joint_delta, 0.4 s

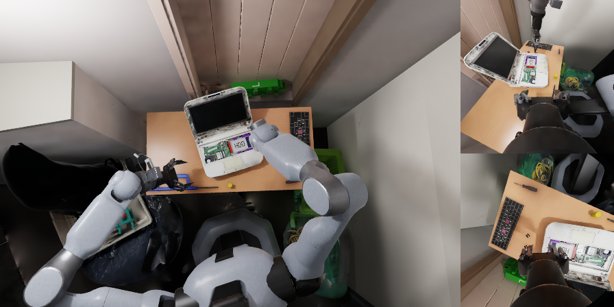R joints -100 -71 39 105 -20 34 -17, 464 -275 83, 11 -9 -99, -17 98 -11, 54. L joints 127 36 -84 -106 -67 19 41, 425 52 126, -1 -65 -76, -100 -4 4, 86. Camera 284 -81 1363, 13 -4 -99, -31 -95 0

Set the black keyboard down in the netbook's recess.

R507506443488763424369492 L500500500500500500500499
